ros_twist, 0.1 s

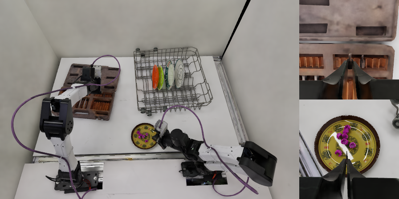R 166 -82 64, 55 73 -41, 80 -60 0, 2. L 492 217 66, 63 -10 -77, -15 -99 1, 11. Camera -166 -9 984, 52 -7 -85, -10 -99 2

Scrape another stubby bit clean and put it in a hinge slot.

right_twist: {linear: {x: 0.000, y: 0.000, z: 0.000}, angular: {x: 0.00, y: 0.00, z: 0.00}}
right_gripper: {position: 0.000}
left_twist: {linear: {x: -0.003, y: 0.001, z: -0.020}, angular: {x: -0.01, y: 0.01, z: 0.06}}
left_gripper: {position: 0.000}
